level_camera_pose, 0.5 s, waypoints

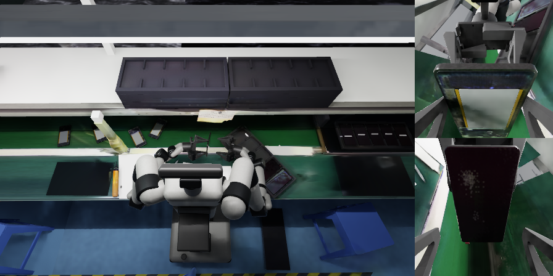R 76 1132 535, -94 14 30, 6 -82 57, 89. L 2 1118 523, 98 15 10, -7 82 -57, 77. Camera 1317, 1 89 46, 100 -1 0
R519783384406514530506418557089 L500779381598515510493582443077

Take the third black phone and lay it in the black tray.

R507784388405511528508418556090 L501779381598515510493582443064
